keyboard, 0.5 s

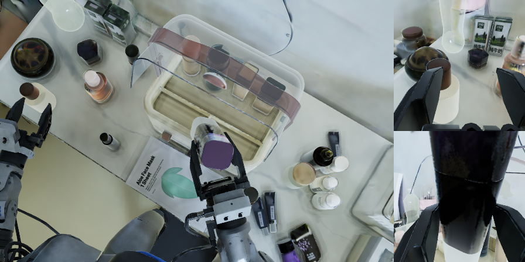R 21 574 101, -25 -27 93, 97 -2 26, 47. L -327 744 208, 23 15 96, 97 -3 -22, 52. Camera 863, 0 98 21, 100 0 0

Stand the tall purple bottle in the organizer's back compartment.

R> a20 f17 w66 k4 e1 l1 x10 L> a21 f11 s3 q1
